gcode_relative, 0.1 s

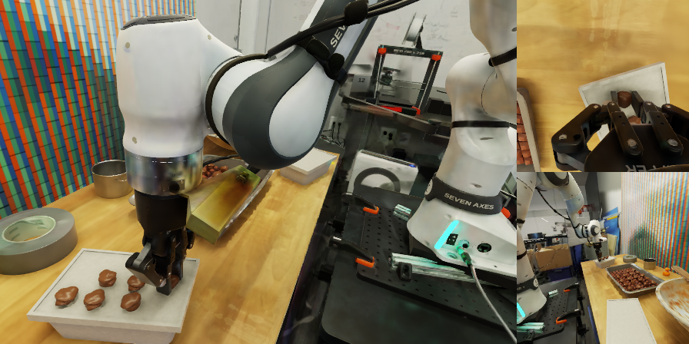R 413 424 76, 0 0 -100, -12 99 0, 23. Camera 194 665 417, 34 -83 -44, -90 -42 11

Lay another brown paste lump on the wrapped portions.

G91 G1 X-0.8 Y-0.5 Z1.6 A0.0 B0.0 C0.0 S21.9
